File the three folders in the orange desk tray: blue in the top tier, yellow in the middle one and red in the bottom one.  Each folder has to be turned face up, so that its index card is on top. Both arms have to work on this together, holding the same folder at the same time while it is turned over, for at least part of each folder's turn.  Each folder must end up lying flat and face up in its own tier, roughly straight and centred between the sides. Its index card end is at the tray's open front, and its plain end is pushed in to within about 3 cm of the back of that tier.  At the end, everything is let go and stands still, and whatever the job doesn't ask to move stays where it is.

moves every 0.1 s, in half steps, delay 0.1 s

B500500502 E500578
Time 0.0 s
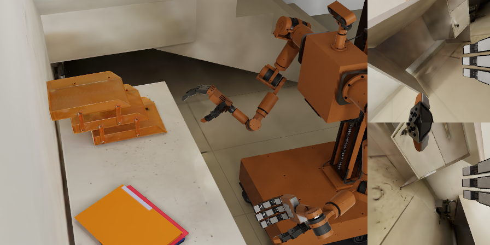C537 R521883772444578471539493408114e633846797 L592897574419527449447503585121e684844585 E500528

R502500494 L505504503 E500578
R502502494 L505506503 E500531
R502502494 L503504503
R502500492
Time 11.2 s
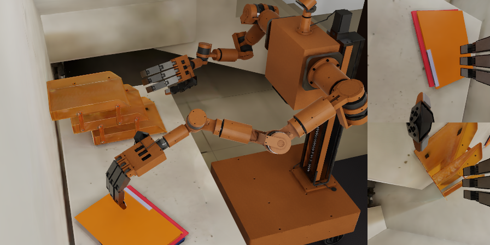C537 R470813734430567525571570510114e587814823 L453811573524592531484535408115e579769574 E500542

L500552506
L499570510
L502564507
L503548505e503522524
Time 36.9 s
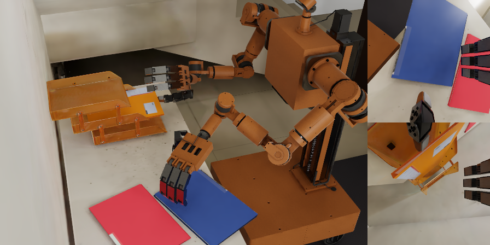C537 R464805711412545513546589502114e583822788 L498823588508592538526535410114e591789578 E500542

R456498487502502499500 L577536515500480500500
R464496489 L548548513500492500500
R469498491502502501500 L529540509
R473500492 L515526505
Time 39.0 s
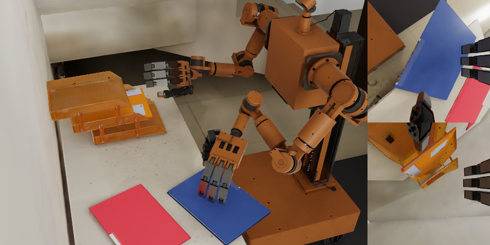C537 R465800712412545516546589503114e584822791 L525821585485593534537537415115e602798573 E500542

L528486366480480546500
L547500366480480546500
L560506372480482546500
L573514378482482545500e606526455
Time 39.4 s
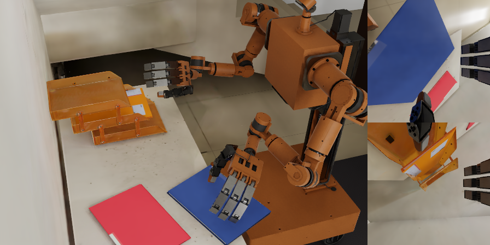C537 R465800712412545516546589503114e584822791 L532818558448584516536538415115e617802558 E500542

L582520383486482546500e605526469
L592530396493482550500
L598538411496482553500
L595544441508480555500
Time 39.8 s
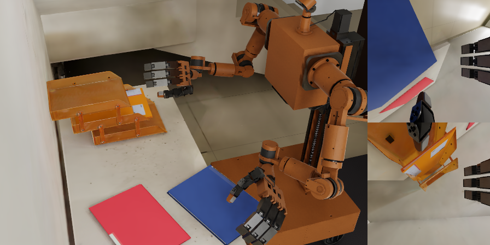C537 R465800712412545516546589503114e584822791 L549822534418557502530545416115e637807553 E500542

L590548467520480558500e565540555
L570550504531480555500e549546580
L555552538541480552500
L531544570548480548500
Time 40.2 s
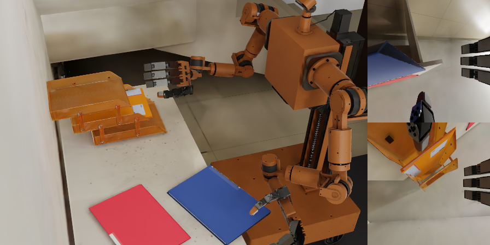C537 R465800712412545515546589503114e584822790 L567831529402516492517569430115e649815564 E500542

L512540590554480542500
L496534608559478541500
L486530619560478537500e475516635
L473524623560478531500e466504638
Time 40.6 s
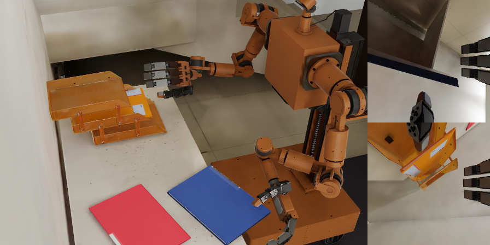C537 R465800712412545515546589503114e584822790 L568840553404487475495595470115e645820589 E500542

L466522624558478528500
L457516593546484520500
L450510562534490512500
L449502522516494509500
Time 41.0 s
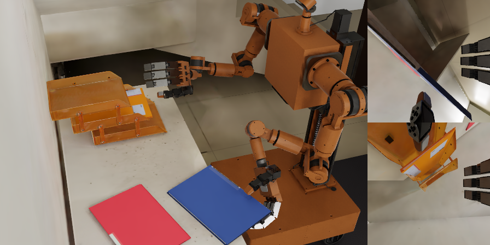C537 R465800712412545515546589503114e584822790 L561844572410484459482598501115e638819608 E500542

L451502497505498504500
L463500491
L475498492e472496481
L489498496e482498482
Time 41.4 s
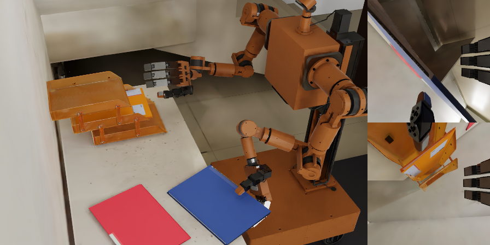C537 R465800712412545515546589503114e584822790 L552844572412483456479598505115e630817611 E500542

L496498499
hold
hold
R511496491493500496460 L499498498501500498460
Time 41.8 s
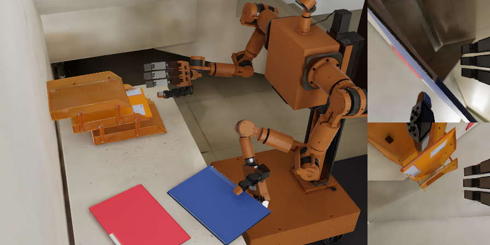C537 R465800712412545515546589503114e585822790 L551844572412483456479598506115e628817609 E500542

R522494482487496494460 L497498495501500496460
R539484470472492489500 L497498495501500498460
R552474459460488486495 L499498498501500498460
R558464459450488480500 L498498499501500498477
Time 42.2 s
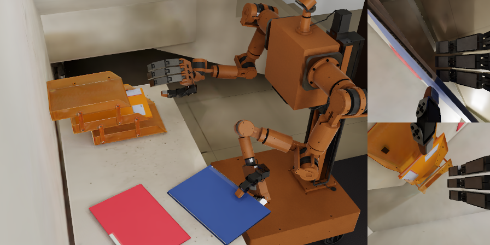C537 R471797708415552505551585492072e589822785 L551844572411485457481598506030e627816609 E500542

R557456463442488476500 L498500499500500500467
R544452474442490472500
R532448483445492469500 Le496500486
R520452481448488463500 L504492499e496500486
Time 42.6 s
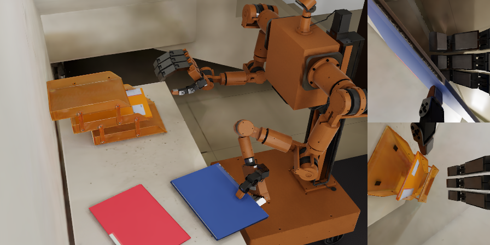C537 R482788701427563474568565465071e600821773 L550844572411485456481598506000e627816609 E500542

R515456477452484460500 L506486502
R517464463460478459500 L508470502493500502500
R522472448467470458500e503502503 L510456503486502504500
R536484429474462461500e487510523 L508434502474506511500
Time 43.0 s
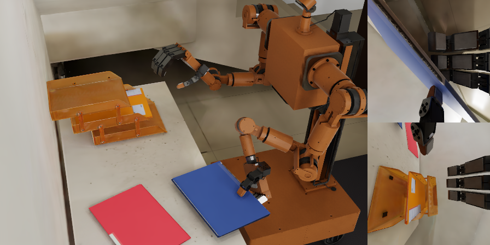C537 R486780694454567442588527461071e606819765 L552839572411484458481598504000e627817607 E500542

R548492416480456463500 L505420504462510514500
R560504412485454466500 L503408503451514518500
R569514410487454469500 L501398502443516522500
R576524414488456469500 L508394507444518525500e531510466
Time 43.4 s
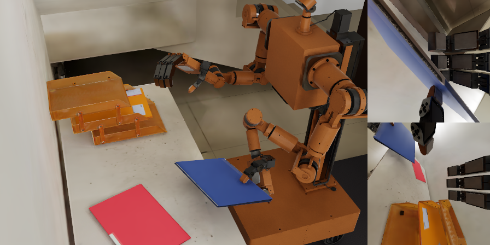C537 R498779676496564423600496491071e602821770 L552821573411462474468592476000e630818602 E500542

R581530420490456472500 L514392508448520528500e541510462
R585538427490456472500 L528398525457518533500
R589544433488458471500 L536404538466518538500
R591552442485458468500e491502508 L540424560478518546500
